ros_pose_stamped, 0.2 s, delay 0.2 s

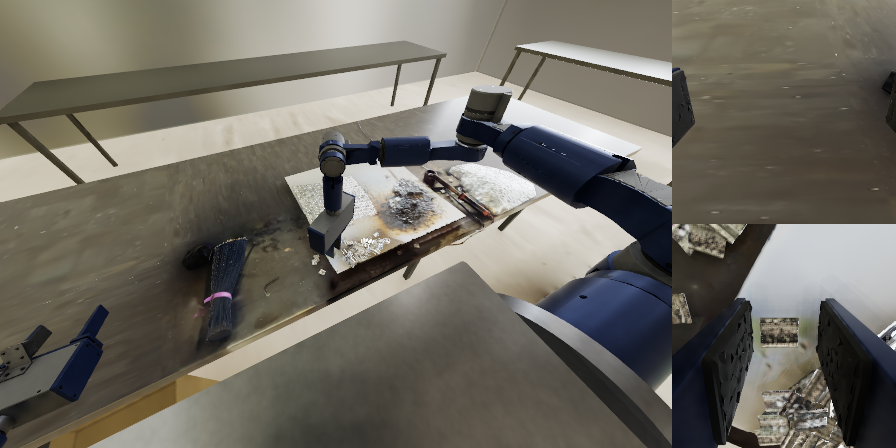R 445 -176 42, 0 0 -100, 55 -83 0, 28. L 450 398 135, 93 0 -36, -1 -100 -1, 86. Base. Head -25 50. Camera 114 -28 594, 58 -28 -76, -42 -91 0
right_pose: {position: {x: 0.4453, y: -0.1758, z: 0.0423}, orientation: {x: -0.958, y: -0.288, z: -0.002, w: 0.000}}
right_gripper: {position: 0.0284}
left_pose: {position: {x: 0.4504, y: 0.3982, z: 0.1352}, orientation: {x: -0.823, y: 0.006, z: -0.568, w: 0.003}}
left_gripper: {position: 0.0860}
base: {forward: 0.0000, left: 0.0000, turn_left: 0.000}
head: {pan: -0.436, tilt: 0.871}

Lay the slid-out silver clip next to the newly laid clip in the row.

right_pose: {position: {x: 0.4448, y: -0.1755, z: 0.0397}, orientation: {x: -0.958, y: -0.288, z: -0.002, w: 0.001}}
right_gripper: {position: 0.0267}
left_pose: {position: {x: 0.4504, y: 0.3983, z: 0.1349}, orientation: {x: -0.823, y: 0.005, z: -0.568, w: 0.003}}
base: {forward: 0.0000, left: 0.0000, turn_left: -0.001}
